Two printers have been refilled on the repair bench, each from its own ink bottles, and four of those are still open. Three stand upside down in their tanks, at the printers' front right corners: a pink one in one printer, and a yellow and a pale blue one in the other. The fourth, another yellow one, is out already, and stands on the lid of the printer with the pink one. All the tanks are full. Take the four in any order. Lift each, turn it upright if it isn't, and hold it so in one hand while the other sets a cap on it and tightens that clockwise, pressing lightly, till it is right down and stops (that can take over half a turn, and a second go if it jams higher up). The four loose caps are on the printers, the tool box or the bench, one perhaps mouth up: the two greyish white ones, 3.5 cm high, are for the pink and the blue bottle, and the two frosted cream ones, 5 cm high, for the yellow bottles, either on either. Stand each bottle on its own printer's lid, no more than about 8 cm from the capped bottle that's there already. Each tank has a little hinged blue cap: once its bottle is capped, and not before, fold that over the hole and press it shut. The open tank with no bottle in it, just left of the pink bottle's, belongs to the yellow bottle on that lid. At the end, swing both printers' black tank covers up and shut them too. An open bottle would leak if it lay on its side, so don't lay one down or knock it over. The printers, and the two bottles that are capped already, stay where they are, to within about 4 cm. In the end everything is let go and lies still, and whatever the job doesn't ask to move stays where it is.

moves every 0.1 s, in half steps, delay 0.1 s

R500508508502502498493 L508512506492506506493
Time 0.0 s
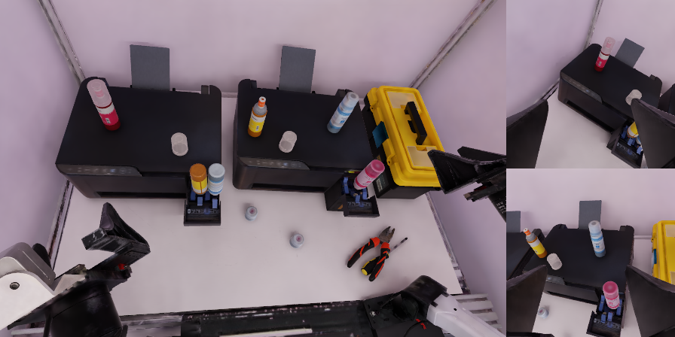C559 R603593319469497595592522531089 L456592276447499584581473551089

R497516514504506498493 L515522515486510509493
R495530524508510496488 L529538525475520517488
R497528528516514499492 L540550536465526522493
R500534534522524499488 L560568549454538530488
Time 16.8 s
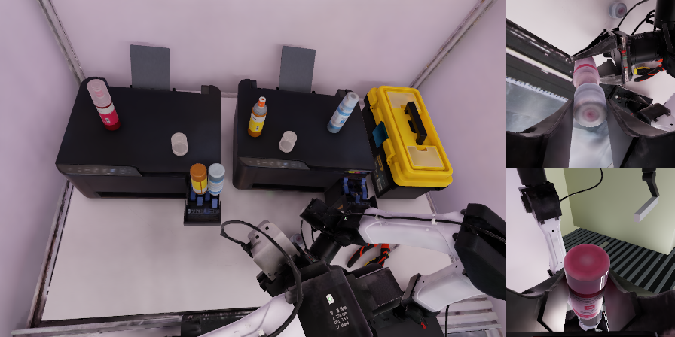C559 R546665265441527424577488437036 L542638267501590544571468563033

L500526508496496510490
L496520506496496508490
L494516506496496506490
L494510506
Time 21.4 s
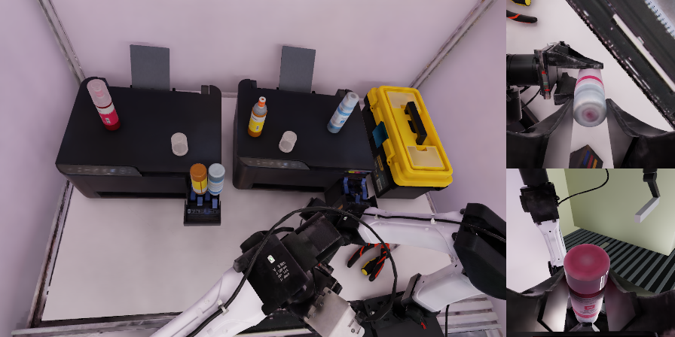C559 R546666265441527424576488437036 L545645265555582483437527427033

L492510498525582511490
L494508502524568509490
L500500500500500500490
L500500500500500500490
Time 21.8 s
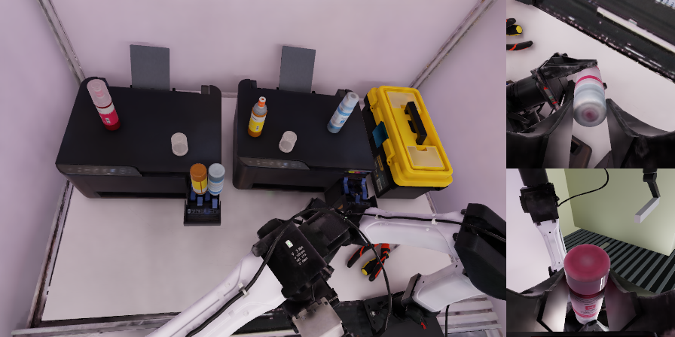C559 R546666265441527424576488437036 L545645264545586474417529453033

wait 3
L498496500
L494488498
L492482498
L492476498
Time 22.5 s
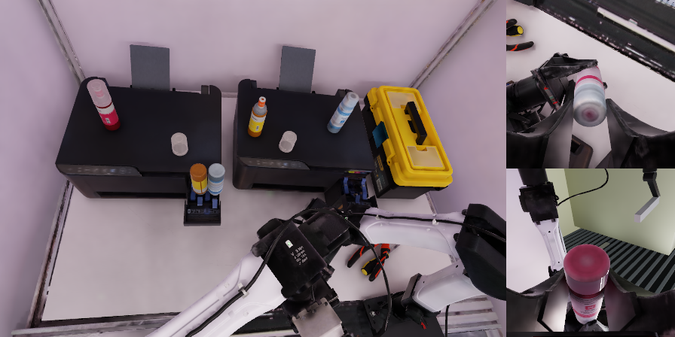C559 R546665265441527424576488437036 L545645264545585474417529452033

R500504500 L492478500
R500506500 L492480500
R500508500 L494486500
R500508500 L494490500
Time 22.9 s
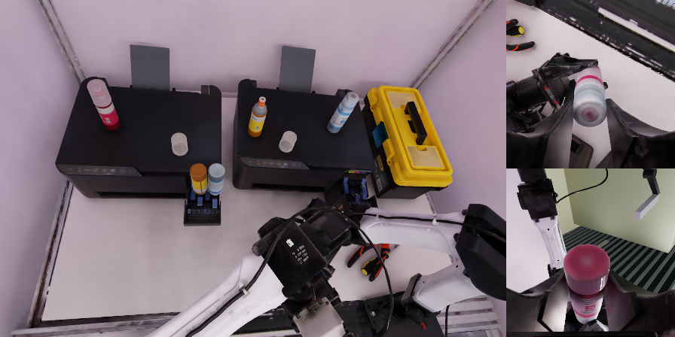C559 R546665265441525423577488437036 L545644264545585474417529452033

R500508500 L494492498506518502490
R500508500 L492492498512536505490
R500508500 L490492498516552507490
R500508502 L500500500500500500490
R500508500 L500500500500500500490
R500508500 L500500500500494498490
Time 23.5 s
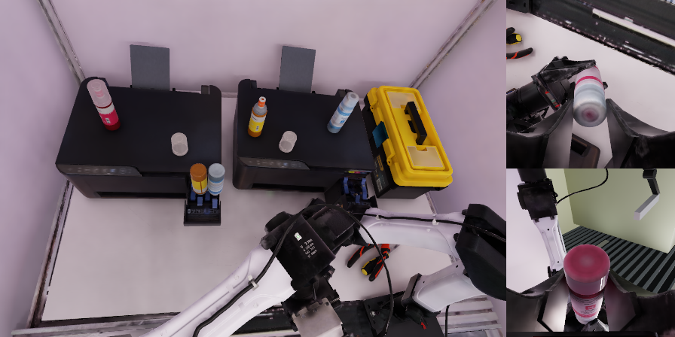C559 R546665265441525423577488437036 L545644264541586471413527459033

R498506502
R500506502
R500506502504500496529
R498504502504500498529
R498504502504500498528
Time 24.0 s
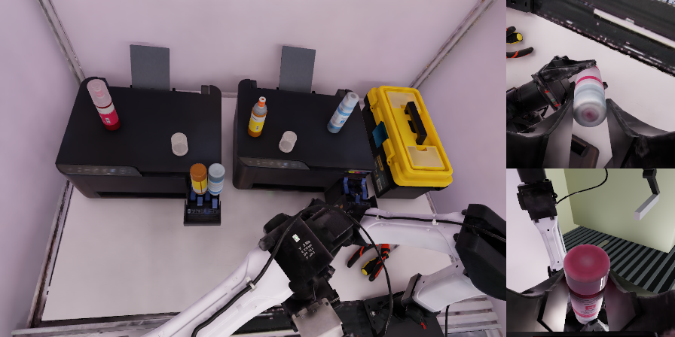C559 R546665264441525423577488437048 L545645264541586471414527458033

R498506504 L500494498
R498506504 L502492498
R496504504 L504492498
R496504504 L504492498
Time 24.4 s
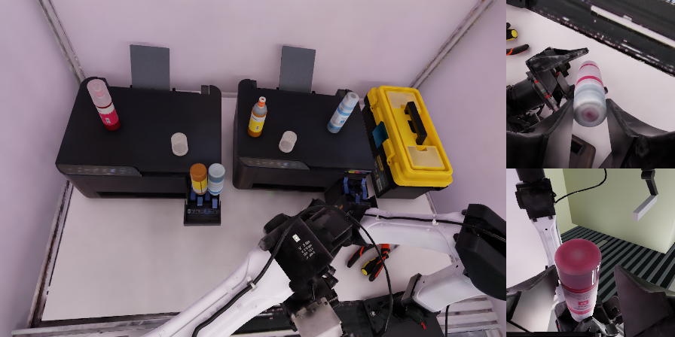C559 R546665264441525423577489437064 L544646264540587472414526457033

R496504504 L498478496496492498490
R496506504 L494466494492484498490
R498506502 L488446491490472496490
R498506502 L484428491488462493490
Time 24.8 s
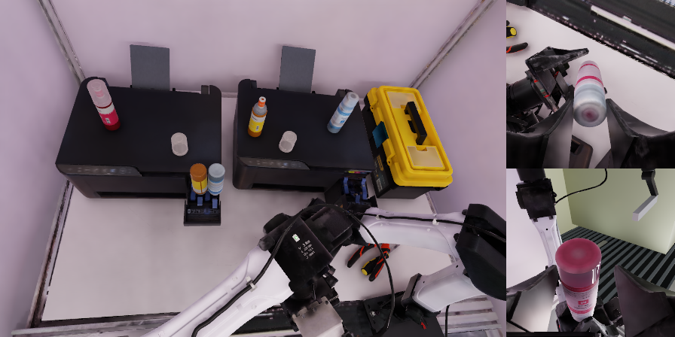C559 R546665265441526423577489437064 L544645265541587472415525453033

R500504502 L478412491495460488490
L470400493499460480490
R500502500 L458400502511464475490
L449406513519468473490
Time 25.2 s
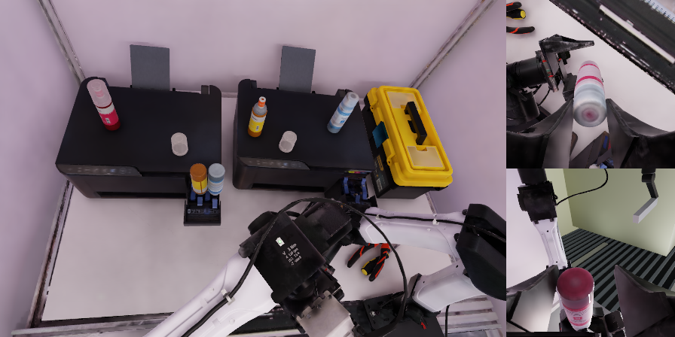C559 R546665265441527424577489437064 L540634264549585480427528438033

R502502496502498502500 L436434535523466481490
R504502494506498504500 L429458555522462491490
R507498486513496511500 L434496573514460503490
R509492480521494517500 L442530581503460512490
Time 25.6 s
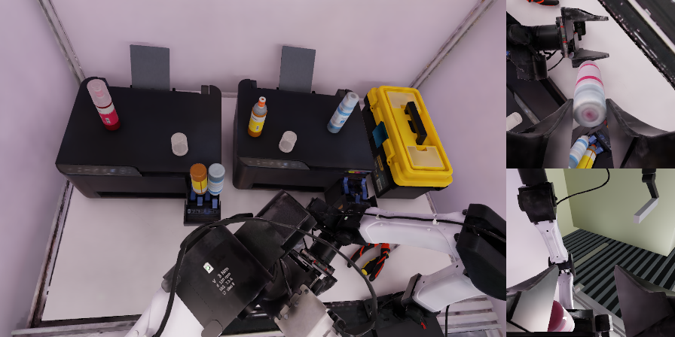C559 R546665265441528424577489437064 L530624269560580498443541429033

R513484475535490530500 L464566574487470517490
R517482473546490540500 L484586569477476519490
R519490479562490551500 L509596559469488514490
R517500487575490558500 L525596551468494508490
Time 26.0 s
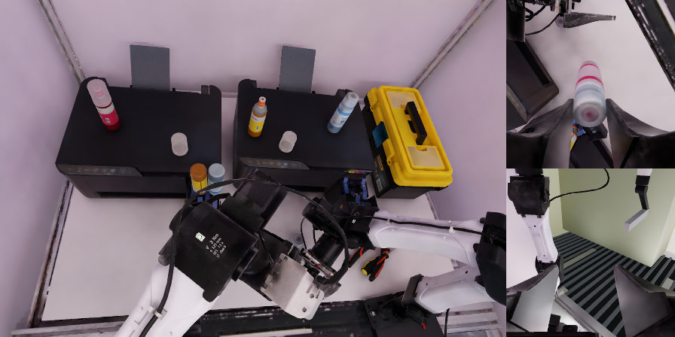C559 R547662262441531426579506439064 L523633278552585501453530417033

R508514506591492565500 L534582536470498500490
R499524520601494569500 L543566522472502493490
R494536534609496570500 L539546512478504491490
R490540544613496570500 L534532506482504491490
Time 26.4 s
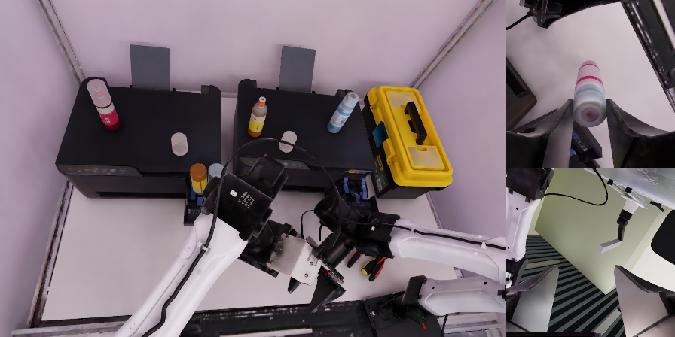C559 R548661262433540438574547452064 L525646284547587489454514412033

R486538549617496568500 L524518503488504493490
R483534553621496566500 L518510499492504494490
R485528551623496564500 L514506499494502494490
R487522553625498562500 L512504499496502494490
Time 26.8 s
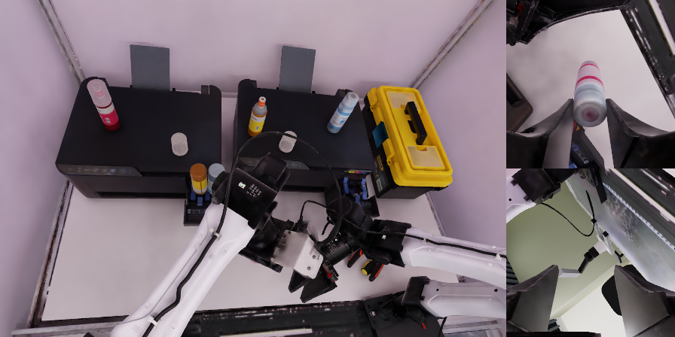C559 R547666266422546457556581485064 L527649285548587485454510412033

R489518558629500559500 L512504499496502494490
R489514560631502555500 L512504497496502494490
R490510570634506551500 L510504497496502496490
R490504576636508547500 L506504498
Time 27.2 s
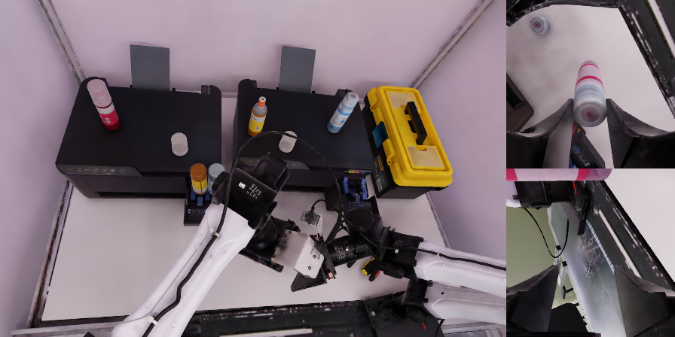C559 R548670272412543480536588531064 L528649285549586485454511412033

R490494580638510543500 L504502498
R490482578638512541500
R484468569636512537500
R481456561632512535500
